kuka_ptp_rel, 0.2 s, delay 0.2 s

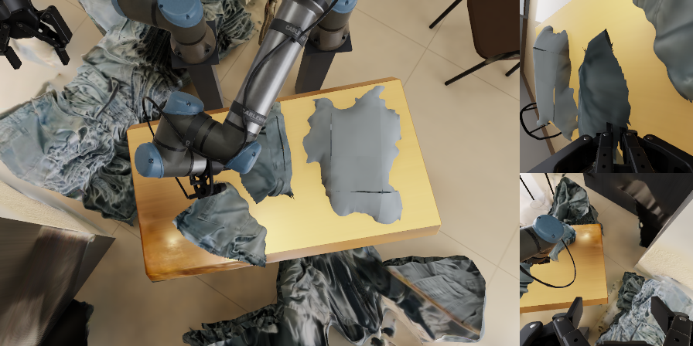R joints -114 -61 -100 -84 100 -22, 301 -456 1041, 48 -2 -88, -1 -100 2, 88. L joints -125 -122 -77 -102 120 -49, 465 -91 712, -6 65 -75, 6 -75 -66, 10. Camera 666 -75 1666, -17 2 -98, 11 99 0

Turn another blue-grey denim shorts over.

L: PTP_REL {A1 -0.30, A2 -0.35, A3 0.18, A4 -0.14, A5 0.33, A6 -0.52}
L: GRIP(0.0)
